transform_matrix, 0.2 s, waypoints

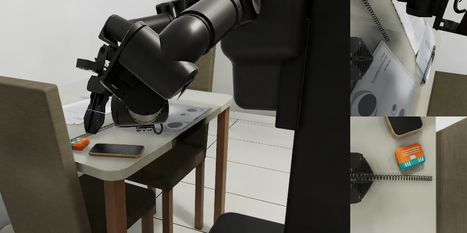R 469 159 19, 6 41 -91, 99 -16 0, 11. L 318 85 67, 52 -74 -42, -82 -57 0, 0. Camera -264 1063 439, 41 -86 -31, -90 -43 0
right matrix: 0.143 0.988 0.064 0.469 0.900 -0.157 0.407 0.159 0.412 0.000 -0.911 0.019; gripper: 0.011
left matrix: 0.243 -0.820 0.518 0.318 -0.347 -0.572 -0.743 0.085 0.906 0.001 -0.423 0.067; gripper: 0.000

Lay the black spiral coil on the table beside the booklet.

right matrix: 0.144 0.987 0.064 0.469 0.903 -0.158 0.400 0.159 0.405 0.000 -0.914 0.019; gripper: 0.034
